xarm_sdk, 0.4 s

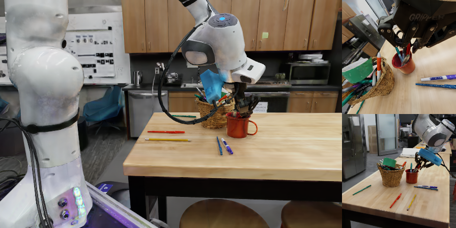R 537 -247 114, 58 1 -82, -67 -57 -48, 30. Camera -200 -502 306, 76 59 -26, 61 -79 -2
arm.set_servo_cartesian([536.5, -247.1, 114.0, -149.5, -18.7, -60.1])
arm.set_gripper_position(284)

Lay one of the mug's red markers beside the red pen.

arm.set_servo_cartesian([536.8, -247.2, 114.2, -149.4, -18.7, -60.2])
arm.set_gripper_position(0)
